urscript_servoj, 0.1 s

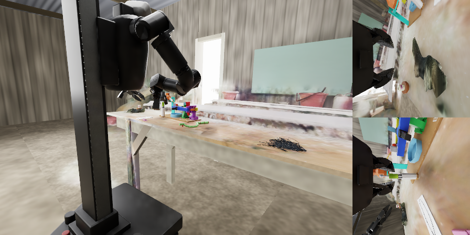R joints -37 -21 71 -108 120 -29 49, 454 139 110, 73 47 -49, -54 84 1, 35. L joints 80 98 51 -86 -84 -9 14, 526 466 112, 69 -30 -66, 22 95 -20, 75. Camera -577 -840 258, 76 62 -18, 63 -77 0
servoj([-0.6467, -0.3585, 1.2404, -1.8823, 2.0968, -0.5035, 0.8637]) # right
rq_move(159) # right
servoj([1.3994, 1.7084, 0.8819, -1.5016, -1.4679, -0.1540, 0.2459]) # left
rq_move(48) # left

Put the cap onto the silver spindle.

rq_move(157) # right
servoj([1.4469, 1.7726, 0.8622, -1.4190, -1.3859, -0.1109, 0.1763]) # left
rq_move(47) # left
